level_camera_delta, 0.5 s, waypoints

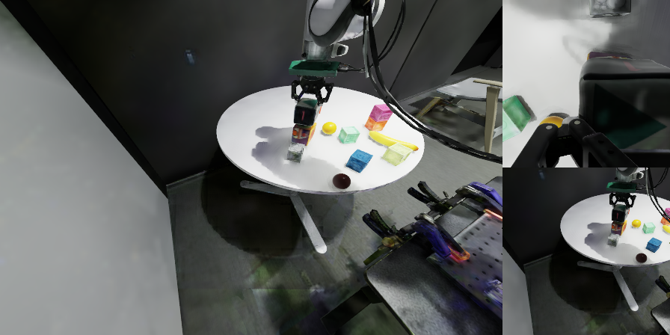R 197 302 596, 0 100 -1, -88 0 48, 69. Camera 455, -6 71 70, 100 8 0

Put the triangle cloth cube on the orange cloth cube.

R500505505501501499460
